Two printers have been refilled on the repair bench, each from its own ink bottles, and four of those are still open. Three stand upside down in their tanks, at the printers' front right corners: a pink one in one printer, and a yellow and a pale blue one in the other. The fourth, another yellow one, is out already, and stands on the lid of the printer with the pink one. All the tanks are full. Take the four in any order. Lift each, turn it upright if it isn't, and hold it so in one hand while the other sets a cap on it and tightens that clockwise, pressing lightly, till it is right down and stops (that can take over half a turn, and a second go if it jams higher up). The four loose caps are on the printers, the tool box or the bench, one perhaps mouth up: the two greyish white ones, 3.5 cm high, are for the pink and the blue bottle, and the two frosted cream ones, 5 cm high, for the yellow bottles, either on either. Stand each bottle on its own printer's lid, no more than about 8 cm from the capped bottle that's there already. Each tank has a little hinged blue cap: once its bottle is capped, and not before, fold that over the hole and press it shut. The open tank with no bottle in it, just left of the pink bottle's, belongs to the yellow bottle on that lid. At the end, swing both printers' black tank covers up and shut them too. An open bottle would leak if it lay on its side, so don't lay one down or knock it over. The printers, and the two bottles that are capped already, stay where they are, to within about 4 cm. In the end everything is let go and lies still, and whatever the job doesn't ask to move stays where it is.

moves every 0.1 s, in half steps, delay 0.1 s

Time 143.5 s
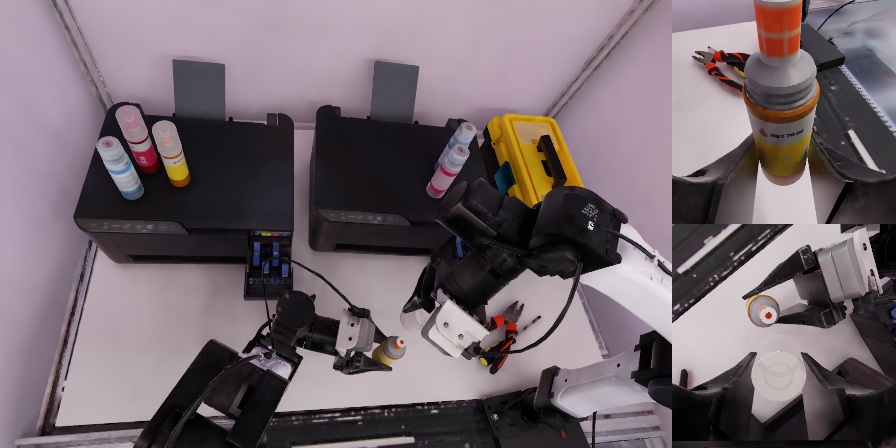C559 R549634285454580461419480555036 L550666279598499481481501402036

R516498465490486499490 L498506492
R518498465488488497490 L500502496
R518498465488490497490
R518498465488490497490
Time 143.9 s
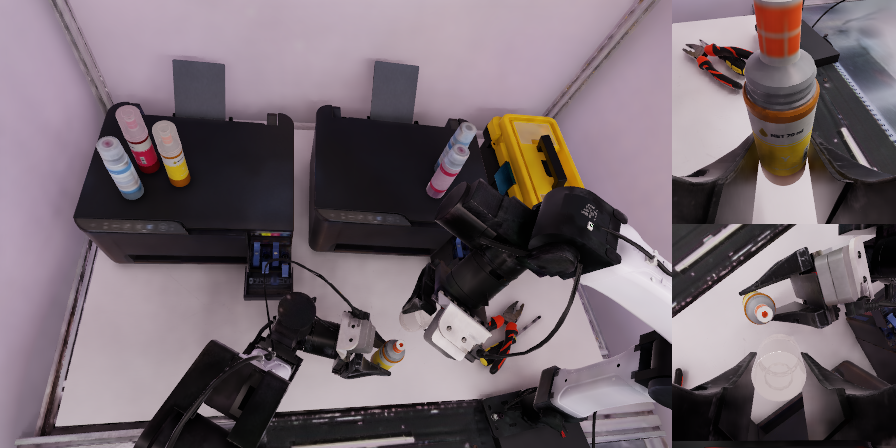C559 R549634285454580460417479552036 L550668278598500480480498402036

R516498469488492497490 L500496500
R513496477492494498490 L500496500
R509494486 L500496500
R506494494 L500496500
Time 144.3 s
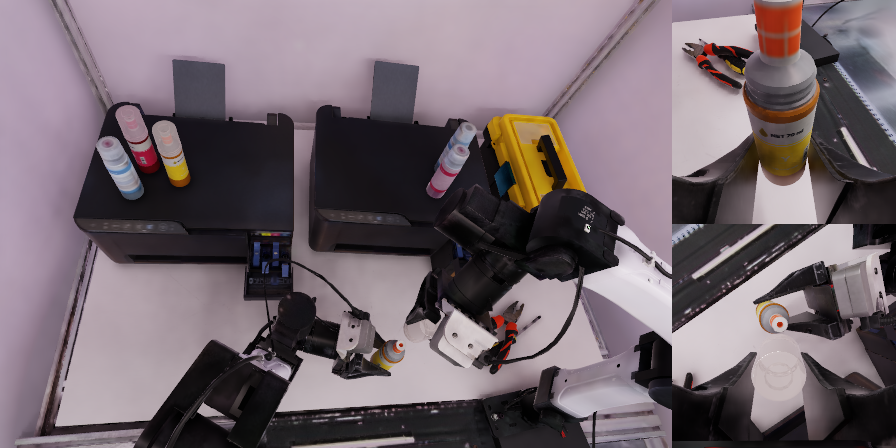C559 R550635281458578455415483550036 L550668278598501480480498402036

R502494500 L500494502
R500494502 L500494502
R500496504 L500494500
R498498504 L500496500
